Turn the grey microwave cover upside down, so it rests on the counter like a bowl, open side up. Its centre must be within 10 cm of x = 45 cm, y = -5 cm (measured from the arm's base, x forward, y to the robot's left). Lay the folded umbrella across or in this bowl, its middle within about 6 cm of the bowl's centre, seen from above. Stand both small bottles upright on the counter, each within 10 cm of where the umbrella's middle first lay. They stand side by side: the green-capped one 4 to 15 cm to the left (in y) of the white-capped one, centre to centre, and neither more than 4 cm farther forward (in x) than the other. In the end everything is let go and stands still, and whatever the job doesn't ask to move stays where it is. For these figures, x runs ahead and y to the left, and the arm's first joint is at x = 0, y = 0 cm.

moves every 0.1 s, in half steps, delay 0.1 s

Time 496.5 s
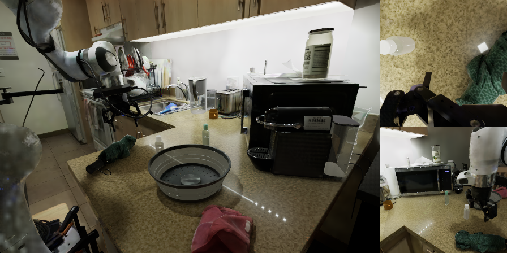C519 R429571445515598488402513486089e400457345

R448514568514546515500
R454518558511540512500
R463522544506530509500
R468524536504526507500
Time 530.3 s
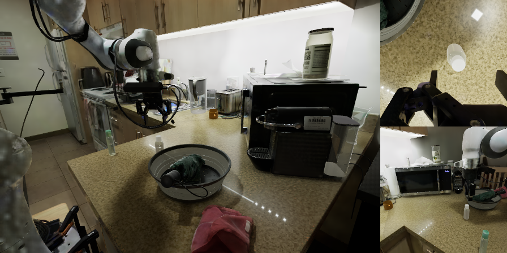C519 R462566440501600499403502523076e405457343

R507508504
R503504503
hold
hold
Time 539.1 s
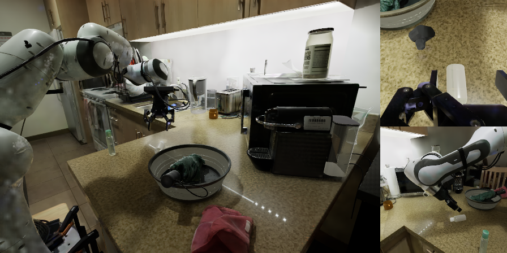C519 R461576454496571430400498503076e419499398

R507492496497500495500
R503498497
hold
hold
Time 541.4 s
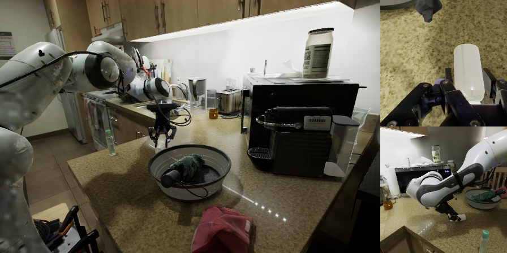C519 R463596454500569427400501502036e420508402

R488510503505504503464
R488510503505504503465
R488510503505502503465
R490510502
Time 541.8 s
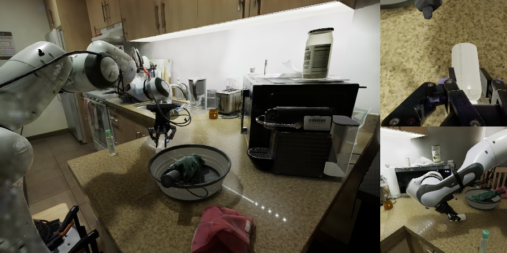C519 R462596454499569428400501502035e420508402

R490510502
R492510502
R492510502
R492490502
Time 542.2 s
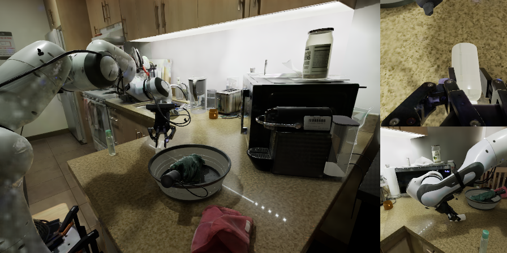C519 R462596454499570428400501502035e420506401

R492470502
R494434501
R498398499
R489378486506506501490
R478372478510510500490
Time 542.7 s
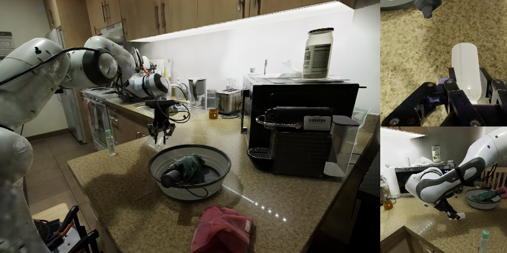C519 R461589456499572430400502503035e419502399

R472398470519518495490
R466426461529524493490
R465454457537528491490
R463468449539528491490
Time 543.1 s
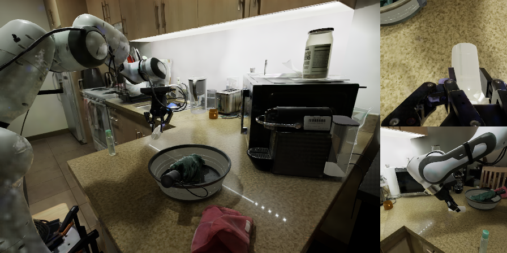C519 R458577456496581442401504513035e417488391

R459474442541530490490
R455476439540528488490
R455476439542528488490
R455476439542528488490
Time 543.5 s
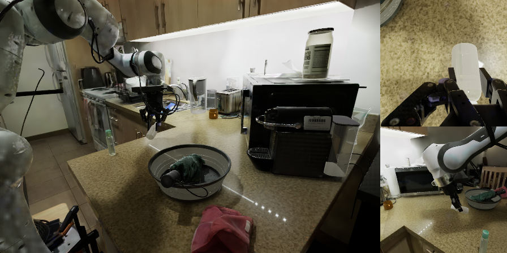C519 R453575452494593464405506531035e412470373

R455476441542528488490
R456478443544528487490
R456478447544528487490
R455480449544526487490
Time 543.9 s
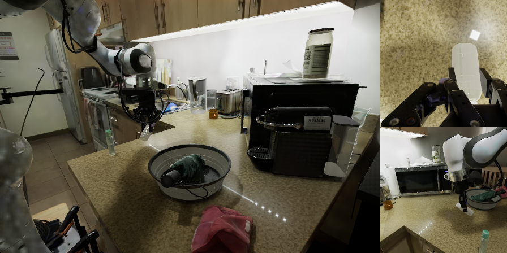C519 R449574448497599484411504545035e407461357

R455480451541526482490
R456480455538526477490
R457482457534524471490
R461482458533524465490
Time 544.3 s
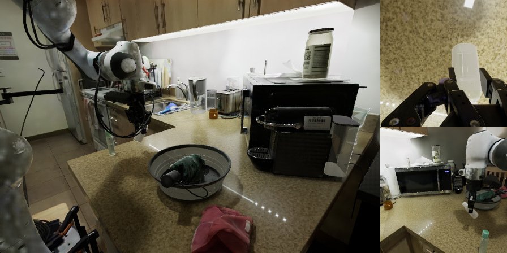C519 R443574443506600504419502559035e401456340

R466482459532524464490
R470482460532524464490
R476482458531524464490
R480482459531526464490
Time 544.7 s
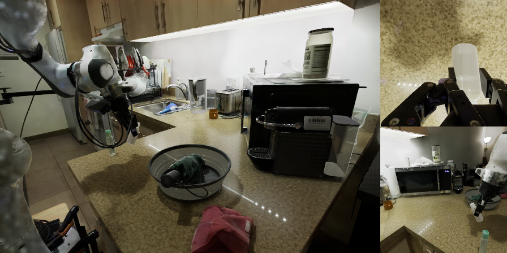C519 R436574439524595519429504571035e394456328

R485484462530526462490
R488484468530526462490
R493486471530526460490
R496484476530528460490
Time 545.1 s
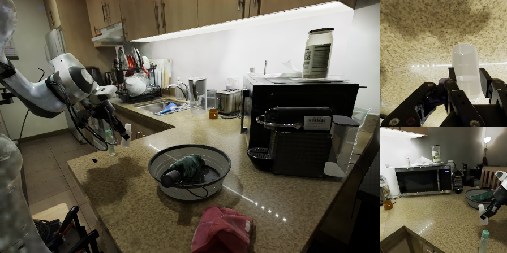C519 R430575434542586528441503581035e382457322

R499496478528526463490
R498504482526522463490
R504518489518514473490
R510522500512506481490
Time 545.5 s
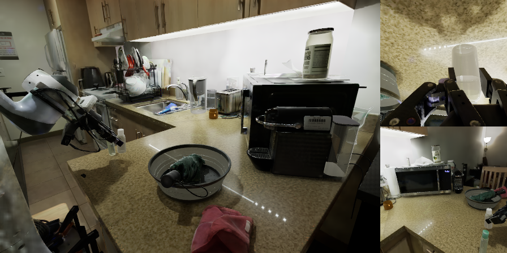C519 R427580429558575531453500588035e370460323

R515520511507500486490e484504547
R515516519504498491490e503496549
R510510524503496493490
R505508532
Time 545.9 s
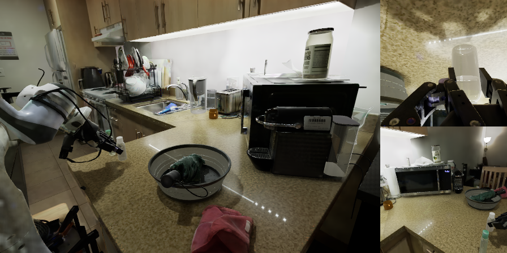C519 R428586426562572532455500589035e365462328

R502502536
R503500540
R503498540
R504498542
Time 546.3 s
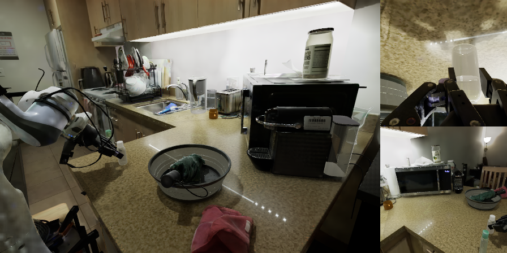C519 R428590425562572531455500589035e365462331

R502496543
R502490543
R501488541e531488519
R501488537e533488517
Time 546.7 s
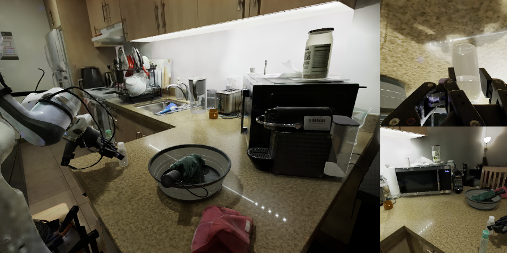C519 R428590426562571532455500589035e365461334

R500488535
R502488534
R502488534
R503488530
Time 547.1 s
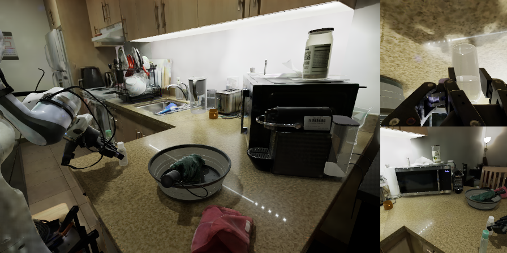C519 R428590427562571533453500588035e367461335

R506490523
R507490513
R507492504
R506494499
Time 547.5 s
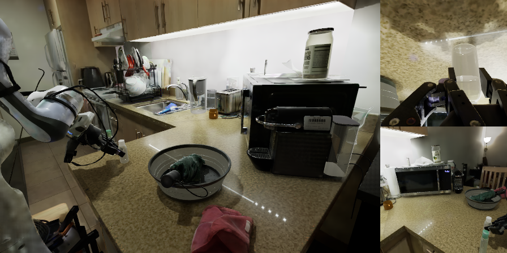C519 R428590431561571533453499588035e370460336

R503496497
R503496497
R501496498
R501496498
R501496498
R501496498
R501498498
R501498496
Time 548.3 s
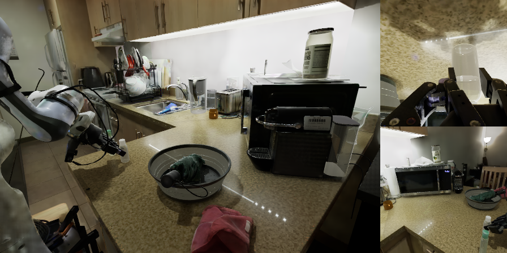C519 R428589431562571534453500588035e370460336

R499500496
R499502496
R497502497
R496502499
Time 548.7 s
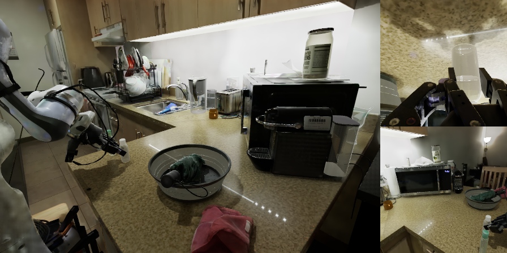C519 R429589430563570533453500588035e369460336

R496502499
R496502501
R496502501
R496506501
R496510501
R496512501
R498512500
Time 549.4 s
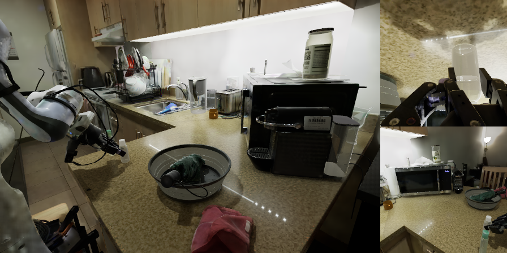C519 R428589430563570534452501587035e369460336

R502510501501504504529
R502508501501504504529
R502508501501504504529
R502508501501504504521
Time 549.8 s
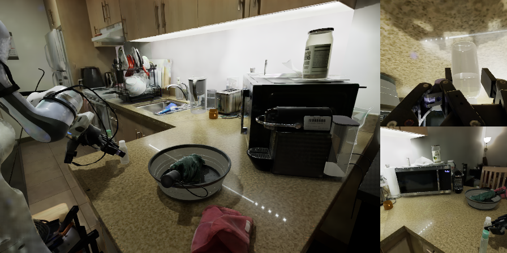C519 R428590430563570534451502587053e369460336

R502508501501504504512
R502508501
R501508504
R499504504
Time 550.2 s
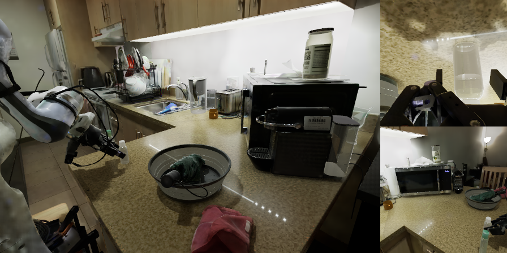C519 R429590429562571533453501588065e370460337

R497500507
R499498506
R501498504
hold
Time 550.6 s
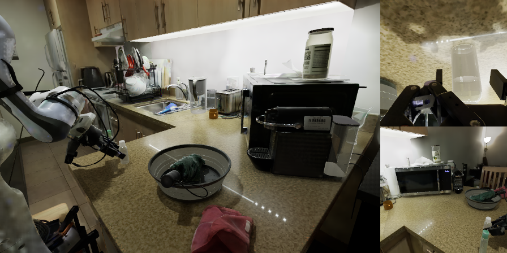C519 R428591430561572533453500588065e371460337

hold
R500480498
R497464497
R492434494
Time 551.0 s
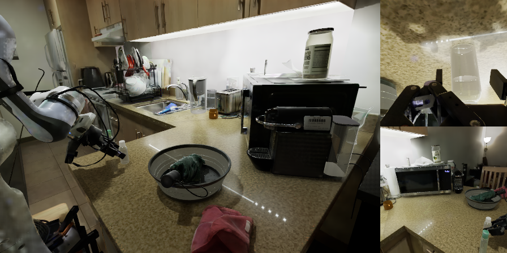C519 R428590431561572533453500588065e371460335

R489408488
R488380482
R484362477503496493500
R479350474503496495500
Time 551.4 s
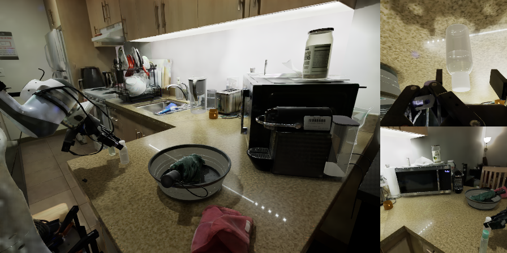C519 R427577432562572531455501589065e370461322

R477348471503496497500
R481392472
R486436475
R493476477499494502500
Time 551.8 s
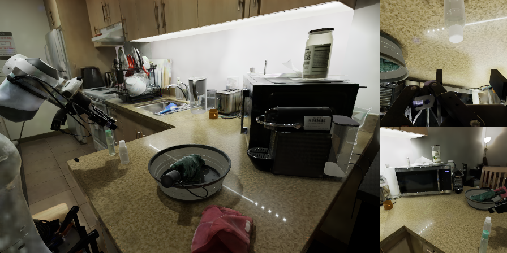C519 R424558431564569533455500589065e370464305

R497498478497496505500
R495504481495496505500
R494502485497496505500
R493498489
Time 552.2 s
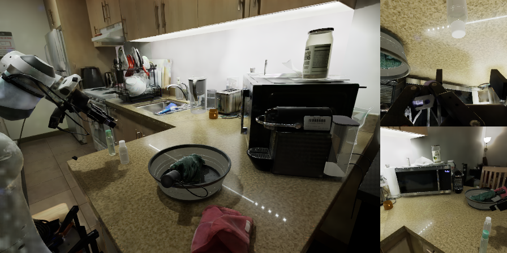C519 R425558429563570533454500589065e370465301

R496496491
R499496494
R500498498
R500498500
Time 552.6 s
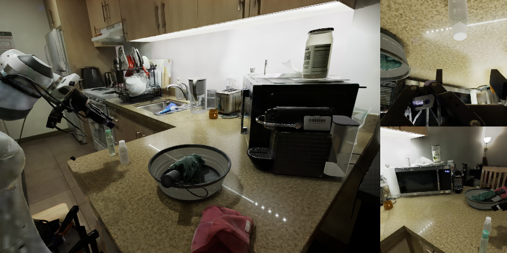C519 R424558428562571533453500588065e370466299

hold
hold
hold
hold
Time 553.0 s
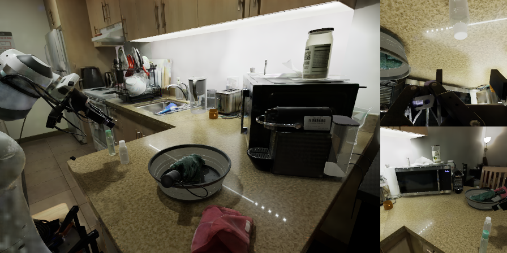C519 R424557428562571533453500588065e370466298

hold
hold
hold
hold
